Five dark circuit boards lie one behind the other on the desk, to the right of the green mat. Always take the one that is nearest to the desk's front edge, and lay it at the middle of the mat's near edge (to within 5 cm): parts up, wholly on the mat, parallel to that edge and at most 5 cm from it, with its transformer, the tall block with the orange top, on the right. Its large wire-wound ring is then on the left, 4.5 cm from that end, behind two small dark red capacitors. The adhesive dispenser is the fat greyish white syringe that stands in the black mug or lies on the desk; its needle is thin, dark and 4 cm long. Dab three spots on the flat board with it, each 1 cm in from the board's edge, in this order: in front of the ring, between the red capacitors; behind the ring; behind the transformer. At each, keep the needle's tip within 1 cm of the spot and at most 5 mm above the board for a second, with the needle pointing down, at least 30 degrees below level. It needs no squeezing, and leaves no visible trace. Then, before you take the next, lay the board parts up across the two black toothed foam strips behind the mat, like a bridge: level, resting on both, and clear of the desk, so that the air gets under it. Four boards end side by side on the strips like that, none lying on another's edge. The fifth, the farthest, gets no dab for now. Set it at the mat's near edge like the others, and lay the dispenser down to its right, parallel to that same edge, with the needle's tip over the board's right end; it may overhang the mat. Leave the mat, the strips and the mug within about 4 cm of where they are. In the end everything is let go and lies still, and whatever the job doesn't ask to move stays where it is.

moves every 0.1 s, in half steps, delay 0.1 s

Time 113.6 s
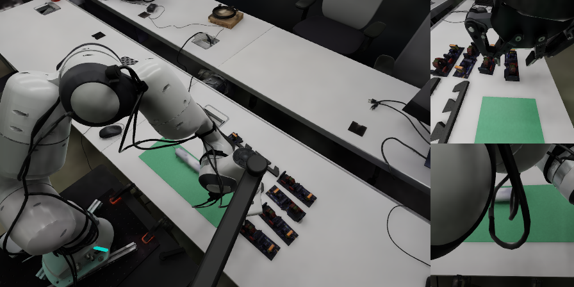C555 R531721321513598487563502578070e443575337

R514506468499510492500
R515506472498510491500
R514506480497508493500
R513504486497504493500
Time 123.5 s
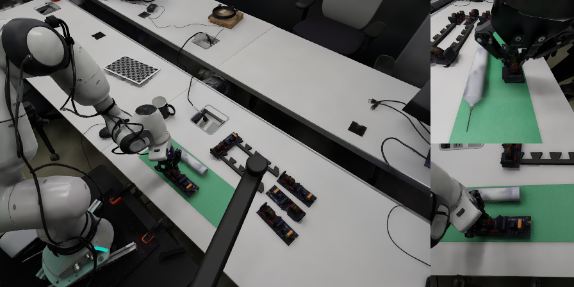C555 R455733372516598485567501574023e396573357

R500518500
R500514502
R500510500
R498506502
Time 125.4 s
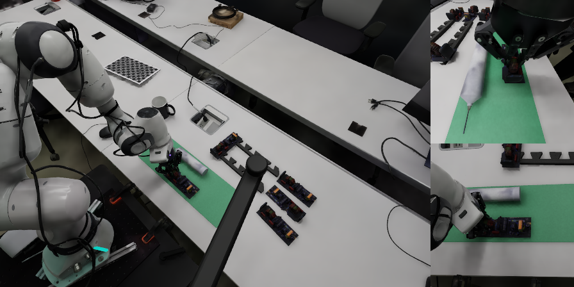C555 R455736372516598485567501574028e399575358

R498498500500500500532
R498498500500500500523
R498498500500500500513
hold
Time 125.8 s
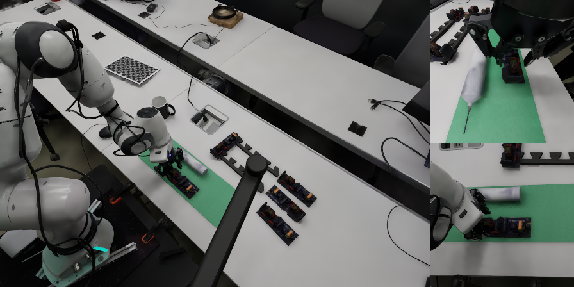C555 R455736372516598485567500574064e399575358

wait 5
R499498496
R499498496
R499472496
R499444496
R500414500503500505500
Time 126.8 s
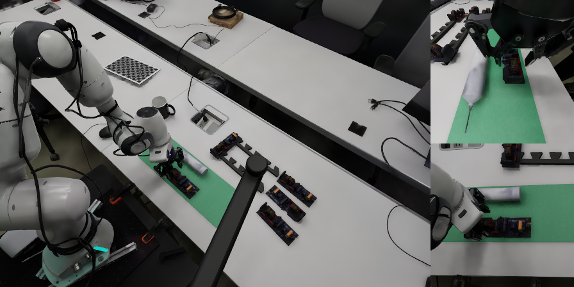C555 R456735373517598486567500574065e398574357

R493396503504500509500
R498406512513502521510
R501422516519502528510
R514450523528500538507
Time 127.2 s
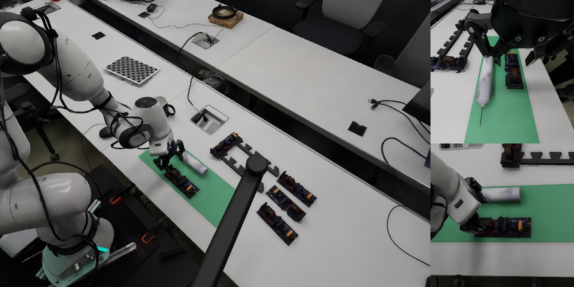C555 R457723375515598489566498575072e396566349

R529470528533498543500
R538482535536498545500
R546486547536498545500
R547492555539498544500
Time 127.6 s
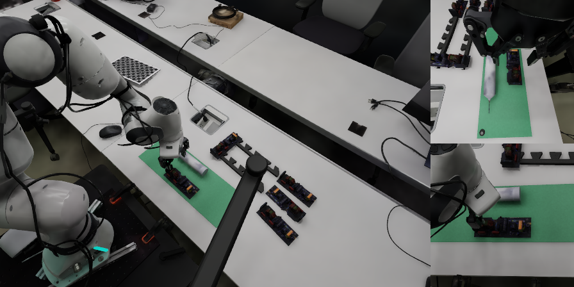C555 R460718377495600504567500575076e409560339

R544496561539496544500
R544504559537496543500
R547512555535496543500
R544536547528498536500
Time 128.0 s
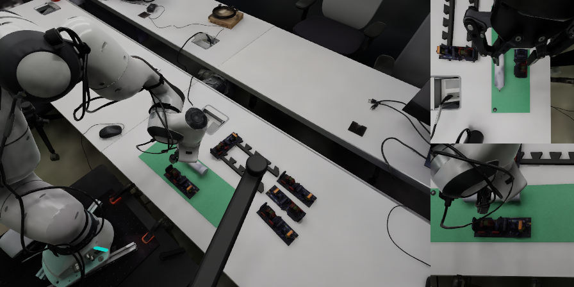C555 R464714384473593525566499575076e420560335

R538554535521498530500
R529564528514498523500
R519566520507498518500
R514562513502498511500
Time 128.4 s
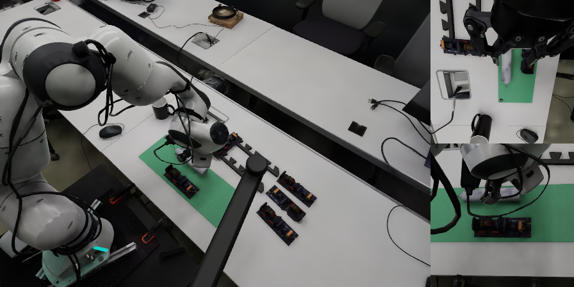C555 R469716389461585536565498576076e429566338

R510554510501498508500
R509548506499500508500
R509544504499500508500
R512544502499500506500
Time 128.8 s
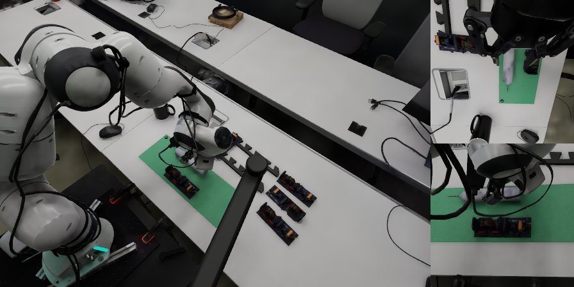C555 R469721390459583537564498576076e432570341

R510542500499502506500
R510536500499502506500
R509532498499502506500
R509528498499502506500
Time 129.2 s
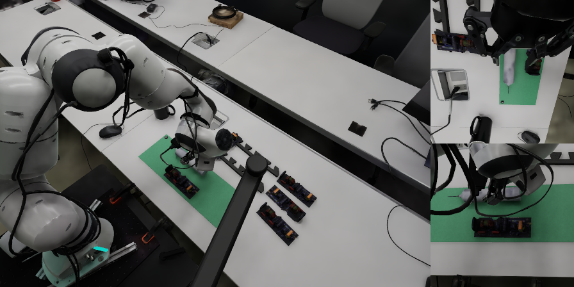C555 R470723390458583537564498576076e433572342

R507526497499500506500
R507524497499500506500
R507524497
R505518497
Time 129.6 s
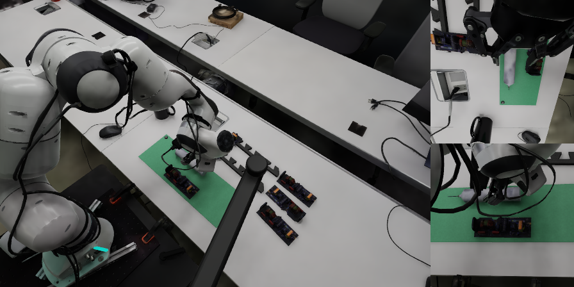C555 R470724390457582537565499576076e434573343

R502512498
hold
hold
R498494500
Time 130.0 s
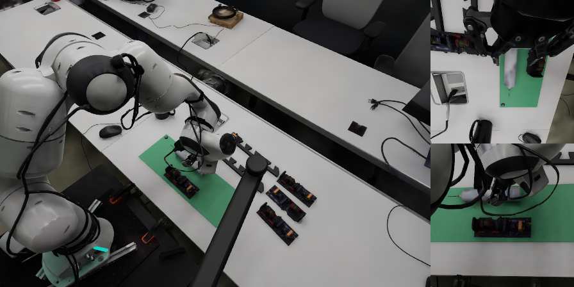C555 R471727390456582537565500576076e436575344

R498492498
R496494497
R497494495
R497494495
R496494497
R498494498
R498494498
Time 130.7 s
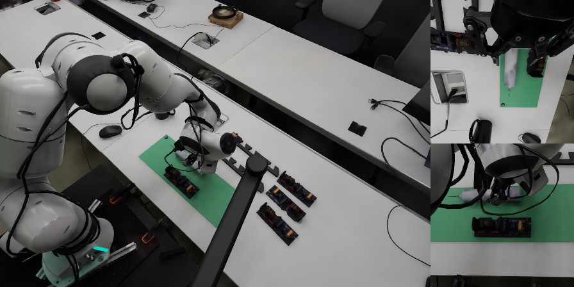C555 R471727391456582537564500576076e436575344

R498494498
R496494497
R496496497
R497498495
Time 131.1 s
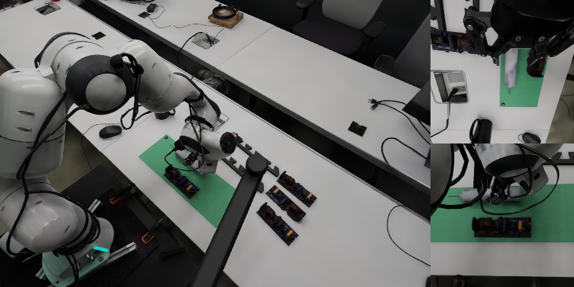C555 R471726391456582537564500577076e436575344

R497500495
hold
hold
hold
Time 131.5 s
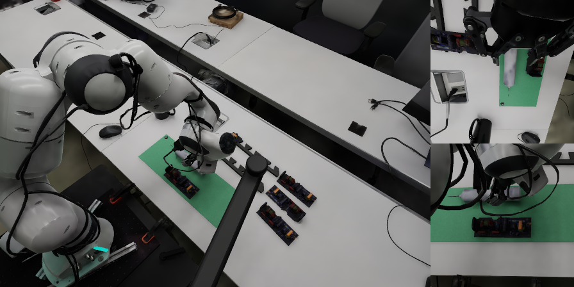C555 R470726390456582537564500577076e436575344

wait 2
R500520500
R500538500
R500542500
R502552500
R505556505
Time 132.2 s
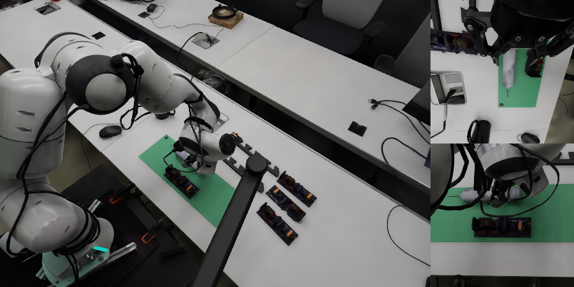C555 R470728389456582536565501576076e436575344

R508556510
R512550514
R513548517
R513546517505500495500
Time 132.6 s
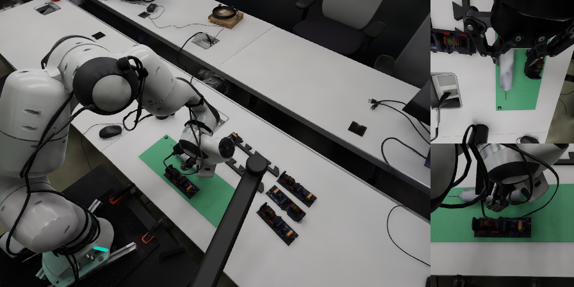C555 R469732388455582535565503576075e438578346

R516548515505500495500
R516546515503500494500
R516546513503500494500
R516544515503500494500
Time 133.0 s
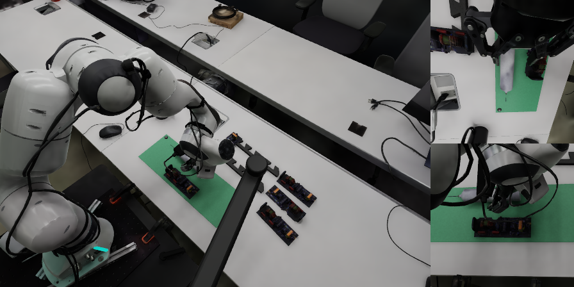C555 R469734388454582535565503576075e438580347

R516540515505500495500
R516536515505500495500
R516532515505500495500
R516530515505500495500
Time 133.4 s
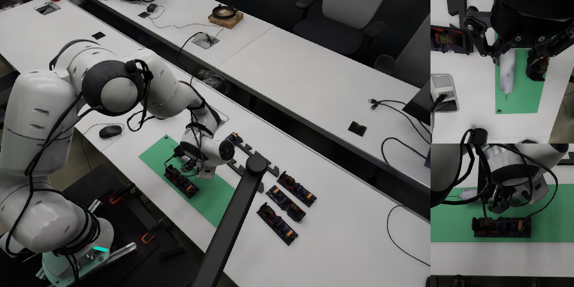C555 R469736388454582535564504576075e439581348

R516528515505502495460
R516528513505502495460
R512526510503500494460
R509520506503500496460
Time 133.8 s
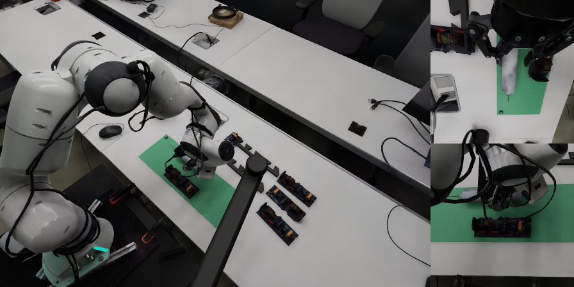C555 R469737389456582536565502576057e439582348

R506512503500500498460
R502504498500500500460
R503500496500500500460
R503500496500500500460
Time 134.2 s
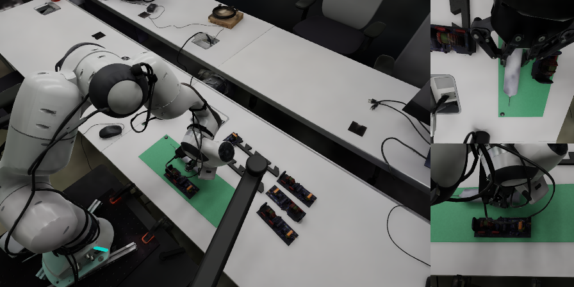C555 R470739390456582537565501576042e440583349

R503500496
R503500496
R503500496
R503500496
R503500496
R503500496
R503500496
R503500496
R503500496
R503500496
R503500496
R503500496
R503472496
R501446494
R503414486495500493490
R502382480490500488490
R492366466480502478490
R477362457472502473490
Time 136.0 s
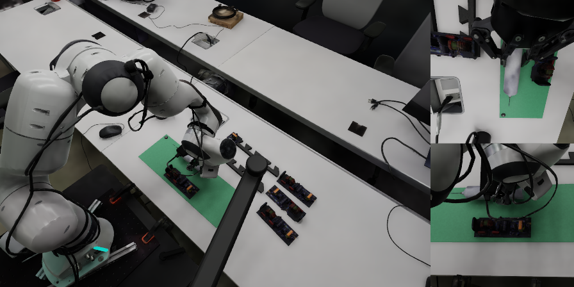C555 R474734388460585535564499577042e437579347

R462372450467502468490
R453384445466504465490
R450396442466504463490
R448402442466504463490
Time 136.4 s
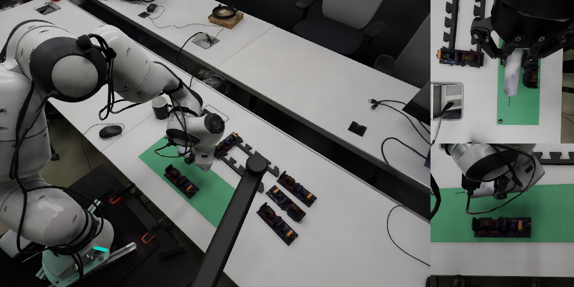C555 R475720383477595519564500577042e424567342

R447406444466504461490
R444408449468506462490
R439414456472506462490
R432422461474506465490
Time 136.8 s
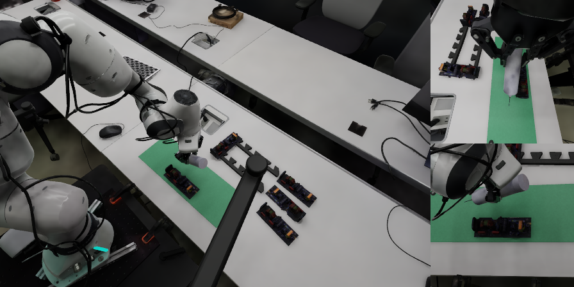C555 R474709375500600497564503577042e411558335

R427432464476506465490
R425438464476506465490
R421446463474508467490
R423450464470508466490
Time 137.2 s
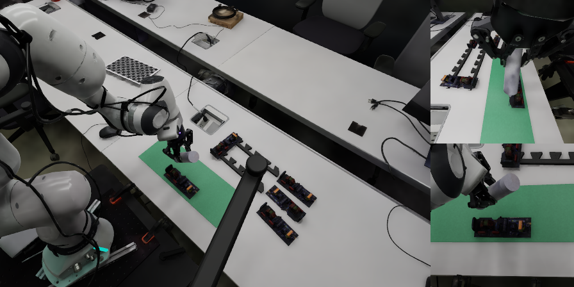C555 R469700371523596481564500577042e403552325

R429454467470508466490
R436458470470506466490
R442462471468504464490
R449464477468502462490
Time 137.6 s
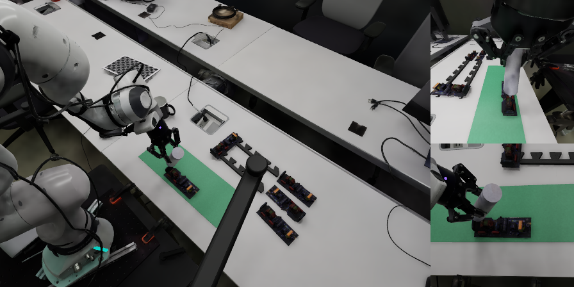C555 R460696367538586465566501575042e402550319

R466468484476502467490
R478472486477500469490
R486476485477500469490
R486476485479502472490
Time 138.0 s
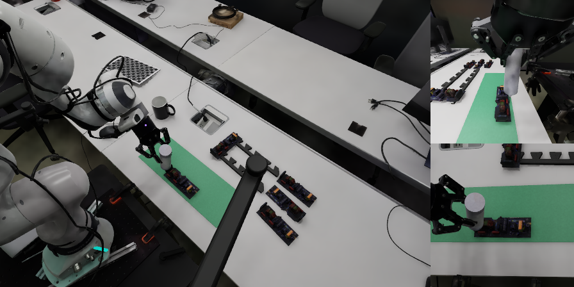C555 R453693365549575456566501575042e396551323

R484478487480502474490
R485480491485504481490
R485480491485504481490
R484480489485504481490
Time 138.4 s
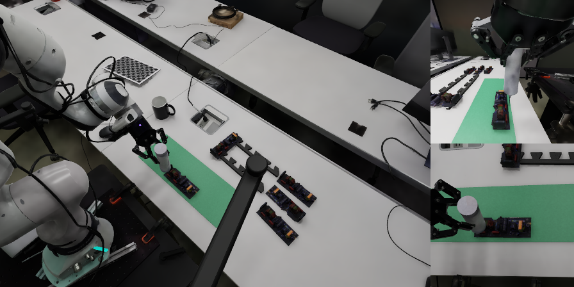C555 R451693364556567451566500575042e390553328

R482478487484504479490
R484480489487504483490e456514518
R489480492490502486490e466510510
R495478493492502490490
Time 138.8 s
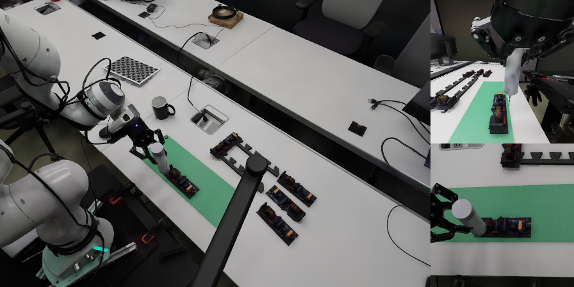C555 R449693363560561448566500575042e385556332

R499476492493504493490
R500476490495504493490
R500476490497504495490
R498480491
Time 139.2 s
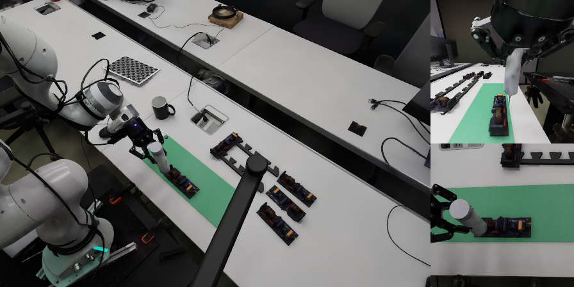C555 R450692363561558446566500575042e382557334

R495486493
R493492495
R492496497
R494498497
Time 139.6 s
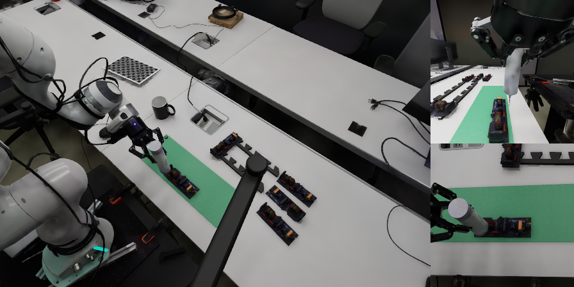C555 R450690363562556445566500575042e381557333

R494500497
R497502495
R499504496
R501504494
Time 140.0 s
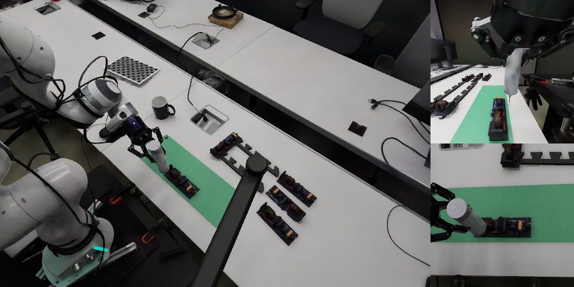C555 R449690363561557445567500574042e382556332

R501504496
R502502498
hold
hold
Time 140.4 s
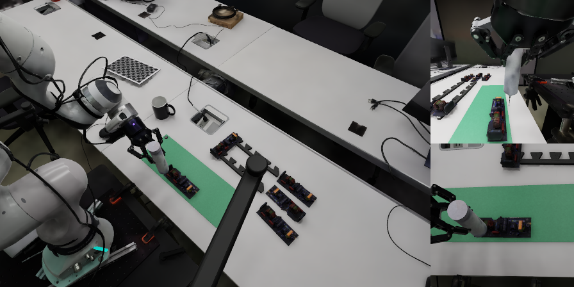C555 R449690362561557445567500574042e383556332

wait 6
R502518509500500502490
R501536514497500504490
R507550520
R514558521493500505490
R518558524491498502490
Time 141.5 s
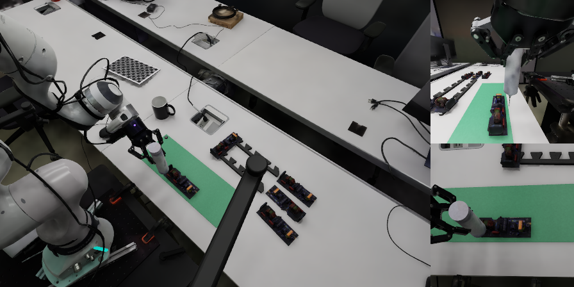C555 R448693363560559446567500574042e382557334

R520556524490498500490e441568579
R517544519492498499490e448558564
R513540517492498499490
R511536516492498499490
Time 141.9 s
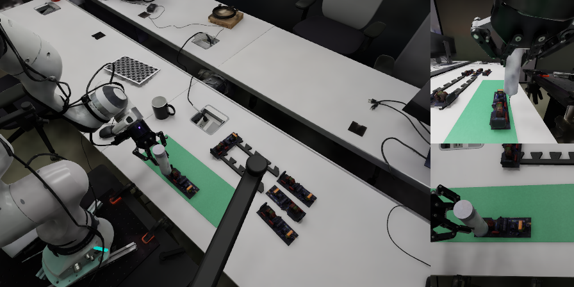C555 R450699365559559445567501574042e378562340

R510534514494498501490
R510532514494498501490
R508530510
R507528507
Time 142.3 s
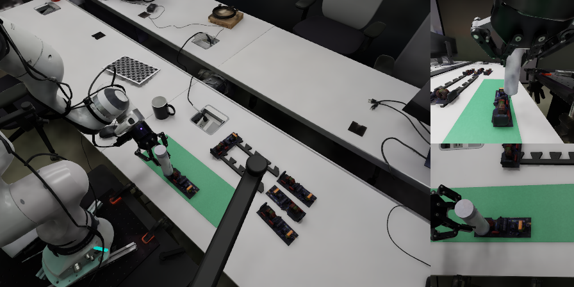C555 R451702366560558445567501575042e375565344

R505526507
R503524505
R503524505
R503524505
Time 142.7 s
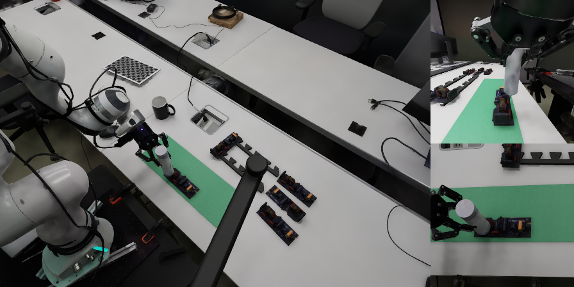C555 R451703367561558445566501575042e375566345

R503524505
R503522505
R503522505
R503522505
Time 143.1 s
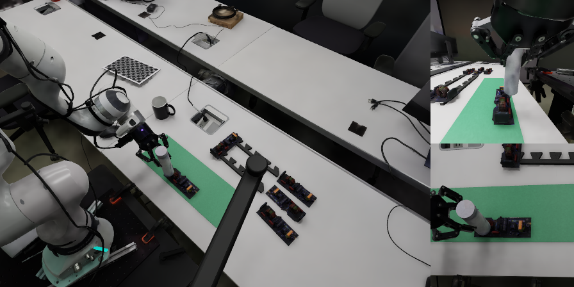C555 R451704367561558445566501575042e374567346

R503524505e477532526
R504524503e477532526
R504522503
R506518503
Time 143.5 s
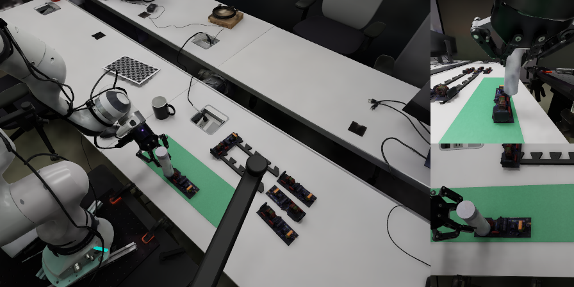C555 R451705367560558445567501574042e374568347

R505516505
R503514505
R503512505
R504508503
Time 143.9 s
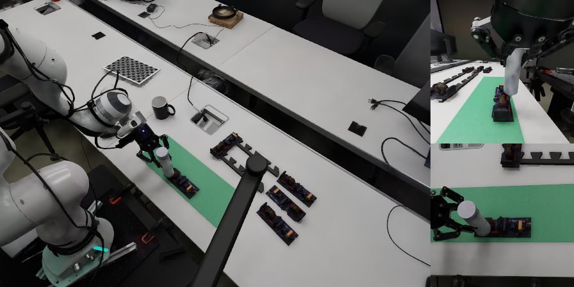C555 R452706367559558444567503574042e373569348

R502506502
hold
hold
R496498499
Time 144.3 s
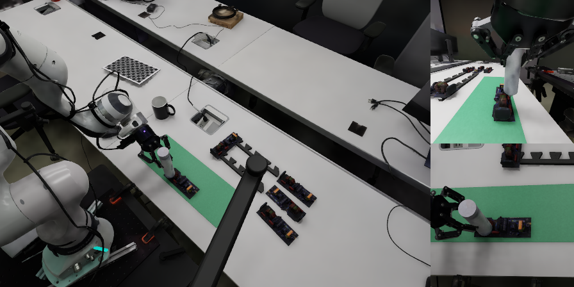C555 R452707367560557444566504575042e371572350

R498498498
R498498498
R498498498
R498498498
R498498498
R498498498
R498498498
R498498498
R498498498
R498498498
R498498498
R498492498
R501484496
R498476491
R493468484
R486454477
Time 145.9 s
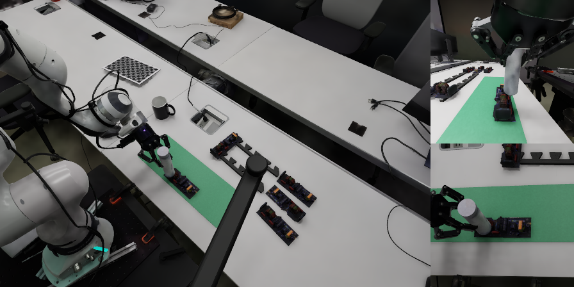C555 R452706368560558444567503575042e371570348

R483442472
R479430468
R476422467
R490424486
